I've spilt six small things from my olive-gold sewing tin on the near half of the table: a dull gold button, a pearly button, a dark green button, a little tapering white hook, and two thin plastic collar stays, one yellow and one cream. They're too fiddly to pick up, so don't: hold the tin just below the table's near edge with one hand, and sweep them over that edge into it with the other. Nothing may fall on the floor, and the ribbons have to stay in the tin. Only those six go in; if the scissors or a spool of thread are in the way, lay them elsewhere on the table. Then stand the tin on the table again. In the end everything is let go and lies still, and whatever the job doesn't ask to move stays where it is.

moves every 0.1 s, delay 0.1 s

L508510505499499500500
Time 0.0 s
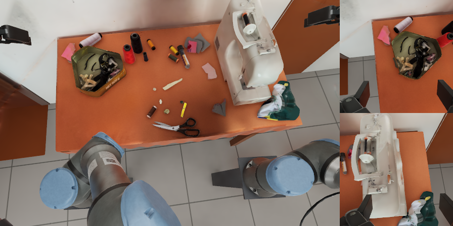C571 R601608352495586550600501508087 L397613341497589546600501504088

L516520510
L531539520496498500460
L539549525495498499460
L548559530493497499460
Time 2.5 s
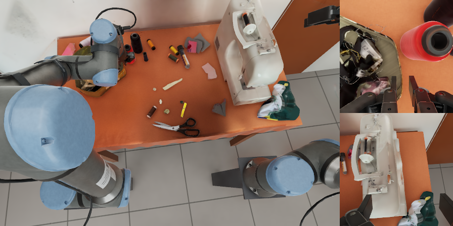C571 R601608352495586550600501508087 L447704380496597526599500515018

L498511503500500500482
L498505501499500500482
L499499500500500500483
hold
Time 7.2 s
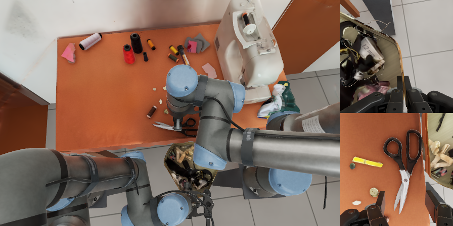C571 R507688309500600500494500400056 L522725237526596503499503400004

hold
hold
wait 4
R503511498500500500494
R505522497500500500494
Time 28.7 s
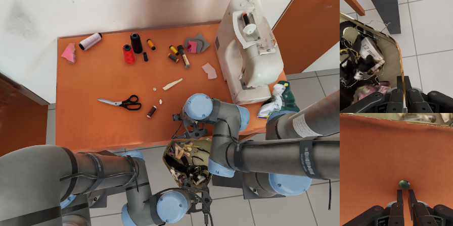C571 R519715316496598519402500479010 L521725241526596506499507400004

R509501457497500500500
R509500456497500499500
R509501457497500499500
R509500457
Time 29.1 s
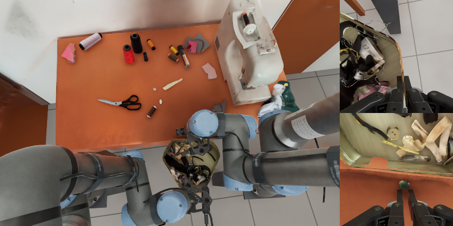C571 R522715300497599515402500479010 L521725241526596506499507400004

R502489475499499500500
R495476493500498500500
R476479527502494501500
R465492547503490501500
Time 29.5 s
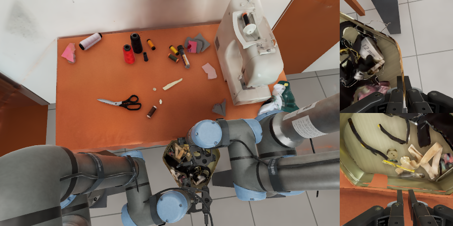C571 R521709296496599515403499476010 L521725241526596506499507400004

R456502563504488501500
R457502563504488501500
R456502563504489501500
R457502563504489501500
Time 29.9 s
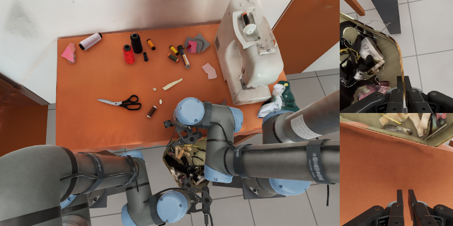C571 R504709319492598519408500462010 L521725241526596506499507400004

R457502563504489502500
R457502563504488502500
R464502553503490502500
R470502543503492501500
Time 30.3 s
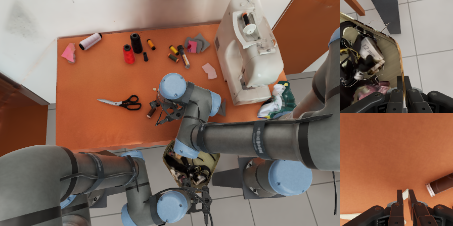C571 R489710341486597522414500449010 L521725241526596506499507400004

R485502523501496501500
R493501510
hold
hold
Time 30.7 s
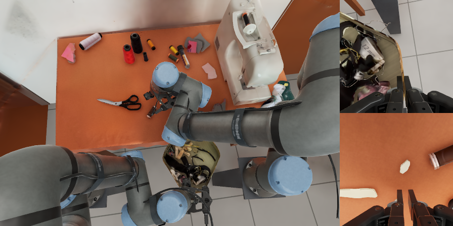C571 R485710346485596523416499446010 L521725241526596506499507400004

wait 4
R500506500
R500512500
R501514498
R502511497
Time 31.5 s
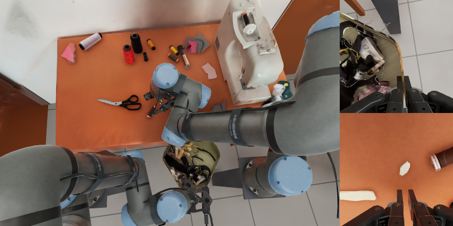C571 R485713347485596523416499446010 L521725241526596506499507400004

R507506489
R512504482499500499500
R519501471498500498500
R522500466
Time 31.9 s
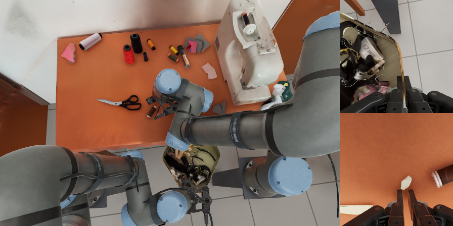C571 R489715341486597521416500446010 L521725241526596506499507400004

R525500461498500498500
R525500461498500499500
R524499462497500498500
R525500461497500499500
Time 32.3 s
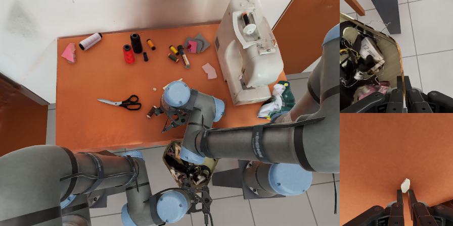C571 R498715327488597519416500446010 L521725241526596506499507400004

R525500461497500498500
R525500461
R524499462498500499500
R525500462498500499500
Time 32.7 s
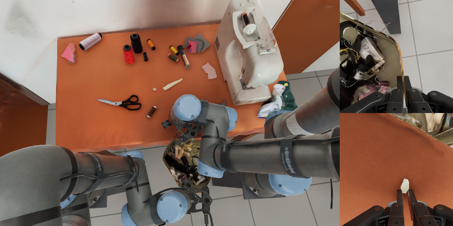C571 R507715313490598516416500446010 L521725241526596506499507400004

R525500461497500498500
R525500461497500498500
R525500461
R525500462498500499500
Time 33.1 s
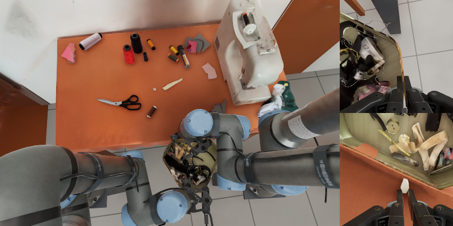C571 R516715299492599512416500446010 L521725241526596506499507400004

R514488479
R503476496500500500500
R482479530502500502500
R469492551503500502500
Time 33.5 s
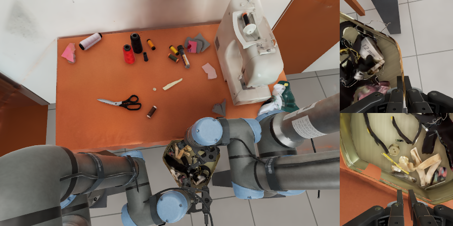C571 R518709295491599512416499446010 L521725241526596506499507400004

R460502568504501502500
R461502566503501502500
R461502567503501502500
R461501567503501502500
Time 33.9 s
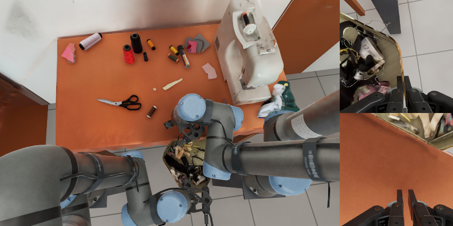C571 R503709320489598516415499447010 L521725241526596506499507400004

R460501566503501502500
R461501566503501502500
R461502566503501501500
R461502566504501501500
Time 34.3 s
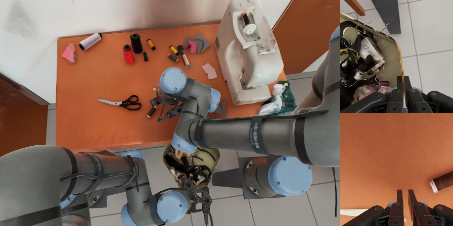C571 R489709344487597520415499448010 L521725241526596506499507400004

R467502556503501501500
R474502546
R487501524
R495501510
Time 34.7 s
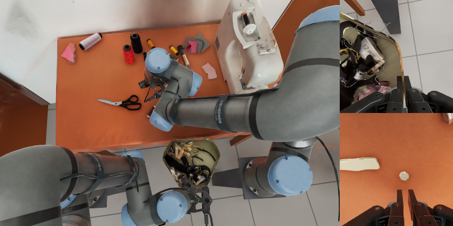C571 R478710362486596523414500449010 L521725241526596506499507400004

hold
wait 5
R500505500
R500511500
R500513498
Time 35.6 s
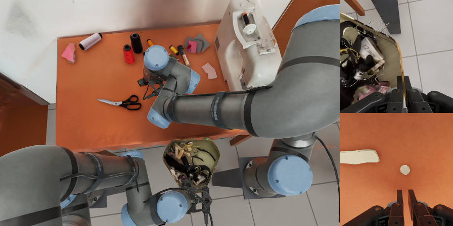C571 R478712362486596523414500449010 L521725241526596506499507400004

R501511497
R506506489
R511504482
R517500471
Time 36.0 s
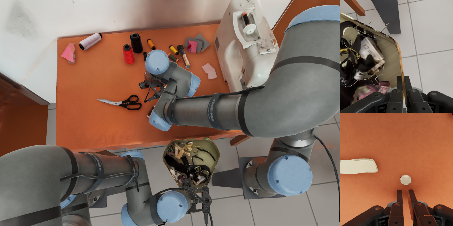C571 R481715358486596523414500448010 L521725241526596506499507400004

R520499466
R522498462
R522499462
R522498461499500499500
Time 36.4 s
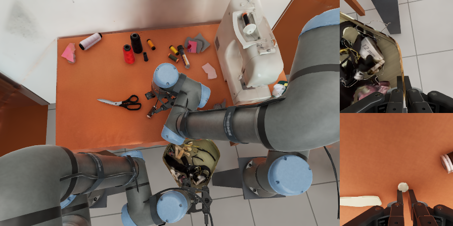C571 R488715345486596523414500448010 L521725241526596506499507400004

R523499461498500499500
R523499461497500499500
R523500461497500499500
R522499461
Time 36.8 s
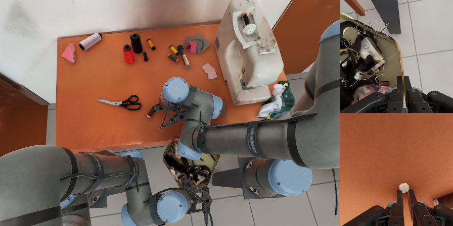C571 R497715331488597520414500448010 L521725241526596506499507400004

R523499461498500498500
R523499461498500499500
R523499462497501498500
R523500461497501499500
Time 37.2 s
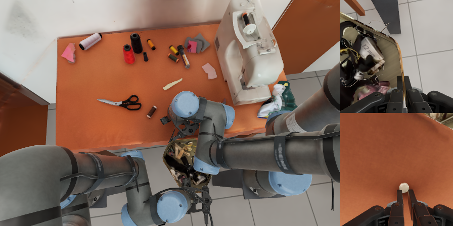C571 R506715317490598517414500448010 L521725241526596506499507400004

R523500461497500498500
R523500461
R522499461498500499500
R523499461498501499500
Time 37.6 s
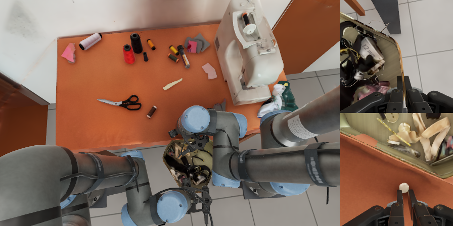C571 R514715302492599514414500448010 L521725241526596506499507400004

R523500461497500499500
R515488479
R506476497500500500500
R491479534502501501538
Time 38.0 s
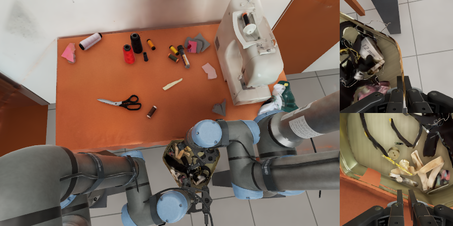C571 R520711294493599512414500448010 L521725241526596506499507400004

R484492557503500502538
R479502575503500502537
R479501573503500502524
R479501574504501502511
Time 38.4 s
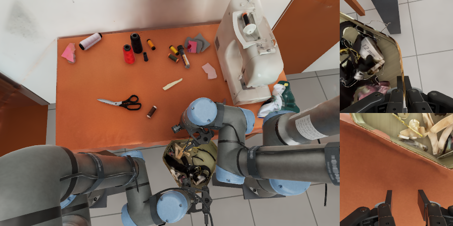C571 R514709316490598515414500448048 L521725241526596506499507400004

R479501574504500502500
R480502574504500502500
R480502574503500502500
R479502573503501502500
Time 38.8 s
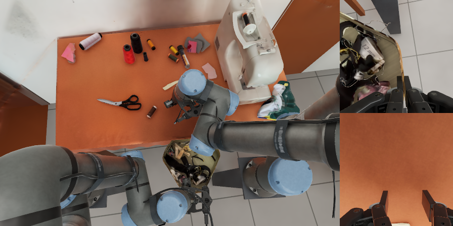C571 R506710343488597520414500449048 L521725241526596506499507400004

R479501574503500502500
R482501562
R486501551502500501500
R493501526
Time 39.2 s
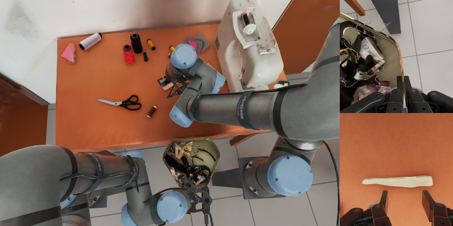C571 R499710367486596523414500449048 L521725241526596506499507400004

R498501511
hold
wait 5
R500505500
R501511500
